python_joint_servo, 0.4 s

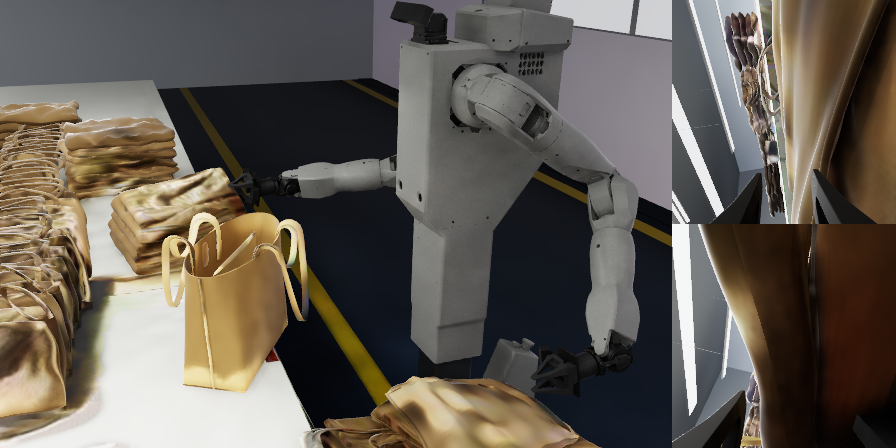R joints 22 -30 -27 90 -103 -29 19, 503 -579 179, 99 17 2, 6 -27 -96, 54. L joints -56 -1 40 -90 -94 -35 -51, 58 519 11, 99 2 -13, -13 9 -99, 31. Camera 963 1703 909, -32 -88 -34, -94 34 0
right.servo_j([0.382, -0.527, -0.467, 1.563, -1.794, -0.505, 0.340])
right.gripper.move(0.054)
left.servo_j([-0.976, -0.023, 0.695, -1.573, -1.639, -0.608, -0.889])
left.gripper.move(0.031)

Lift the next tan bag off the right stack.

right.servo_j([0.378, -0.532, -0.465, 1.562, -1.789, -0.503, 0.330])
right.gripper.move(0.055)
left.servo_j([-0.988, -0.052, 0.727, -1.609, -1.651, -0.653, -0.847])
